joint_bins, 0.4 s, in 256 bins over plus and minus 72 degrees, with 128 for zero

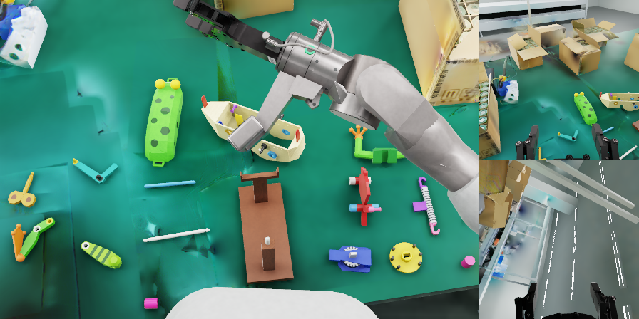R joints 59 32 -53 -92 -50 -18 4, 544 74 450, 47 87 15, -42 7 91, 70. L joints 16 39 -67 -120 -27 58 -68, 365 447 389, 89 -36 -27, -37 -93 2, 70. Camera 7 -6 1010, 48 3 -88, -4 -100 -6

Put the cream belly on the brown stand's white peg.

155 126 94 135 107 113 115 255 128 128 128 128 128 128 128 255
